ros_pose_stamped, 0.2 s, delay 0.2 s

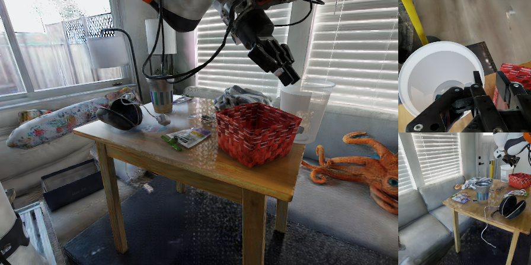R 559 -223 154, 0 -71 -70, -100 1 0, 25. Camera 102 -429 226, 62 68 -39, 73 -68 -2
pose: {position: {x: 0.5594, y: -0.2230, z: 0.1537}, orientation: {x: 0.649, y: -0.656, z: 0.272, w: 0.273}}
gripper: {position: 0.0254}

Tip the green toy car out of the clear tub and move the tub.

pose: {position: {x: 0.5658, y: -0.2356, z: 0.1379}, orientation: {x: 0.647, y: -0.658, z: 0.274, w: 0.270}}
gripper: {position: 0.0257}
